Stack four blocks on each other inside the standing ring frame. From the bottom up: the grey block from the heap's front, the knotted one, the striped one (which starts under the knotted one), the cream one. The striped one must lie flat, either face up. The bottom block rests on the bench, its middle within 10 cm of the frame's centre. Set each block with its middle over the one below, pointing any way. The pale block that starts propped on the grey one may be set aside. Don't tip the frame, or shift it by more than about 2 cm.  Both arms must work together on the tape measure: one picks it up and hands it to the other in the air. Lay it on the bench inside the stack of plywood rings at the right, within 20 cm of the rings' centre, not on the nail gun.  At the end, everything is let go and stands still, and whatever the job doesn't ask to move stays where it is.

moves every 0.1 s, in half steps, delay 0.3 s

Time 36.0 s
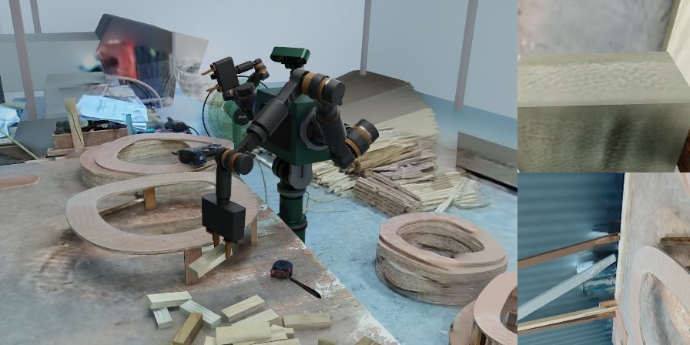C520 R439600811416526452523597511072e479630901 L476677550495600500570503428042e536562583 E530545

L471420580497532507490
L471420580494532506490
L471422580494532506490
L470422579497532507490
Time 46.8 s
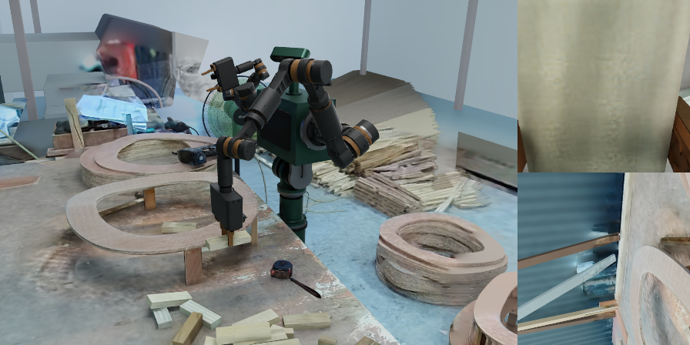C520 R439600811416526452523597511072e479630901 L479669559500600501541501409038e529555600 E530545

L468410551498516501490
L470410553498516501490
L471410552499518503490
L471410552499518503490
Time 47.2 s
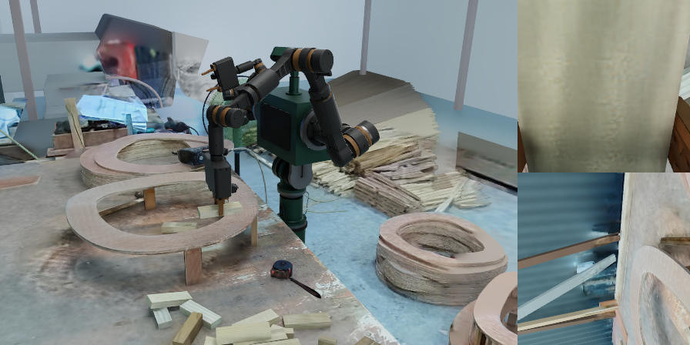C520 R439600811416526452523597511072e479630901 L473650570501600501530501405038e532549609 E530545

L482448528500508500490
L493486507
hold
hold
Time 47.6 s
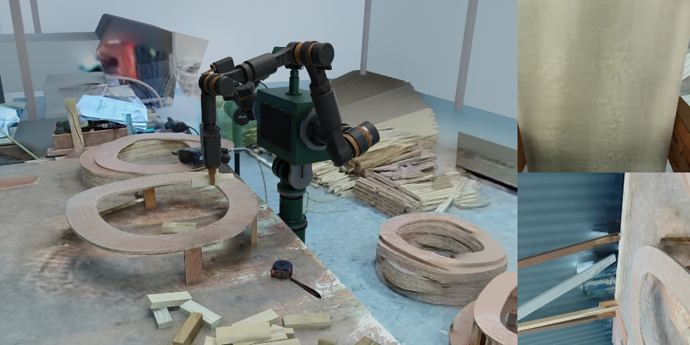C520 R439600811416526452523597511072e479630901 L467632580500600501518501402038e534545616 E530545

hold
L487512506497502499490e488508503
L453548523491506496490e457530511
L411596554486510493490e419560518
L384646600486518492490e392592528
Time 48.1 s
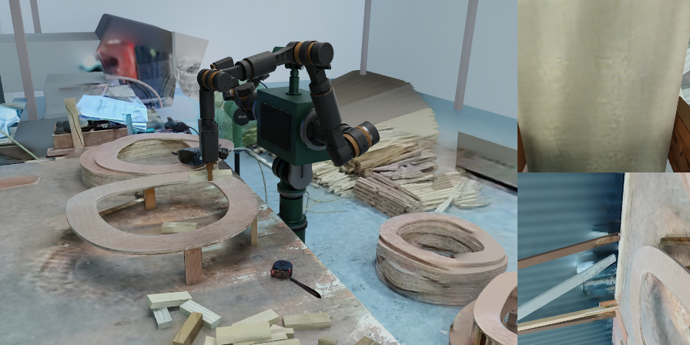C520 R439600811416526452523597511072e479630901 L466631581500600501518501402038e532547618 E530545

L376684648490522495490e384616538
L390704693498524497490e391634545
L417702723509522499490e408638549
L450678726517518501490e431628548
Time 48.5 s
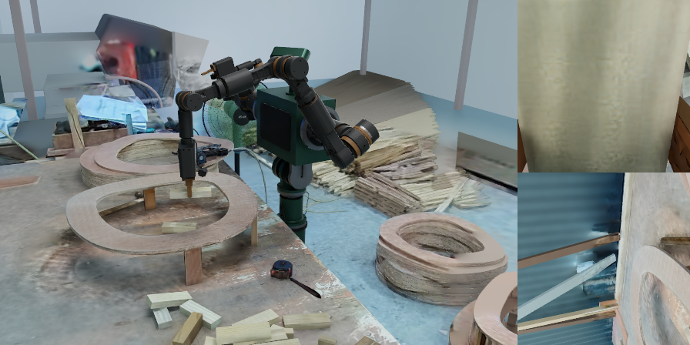C520 R439600811416526452523597511072e479630901 L446654596502600490509490401038e517560622 E530545

L479636694517512501490e456600542
L496580624512508500490e477562527
L501530549506504498490e492524510
L501506509
